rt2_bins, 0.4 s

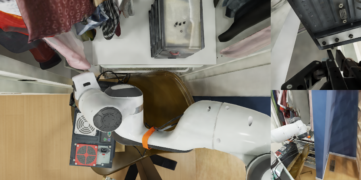R 342 483 -70, 12 49 -87, -99 12 -7, 13. Camera 372 317 731, 5 -7 -100, 37 -93 8

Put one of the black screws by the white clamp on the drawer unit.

0 128 128 125 128 128 128 217
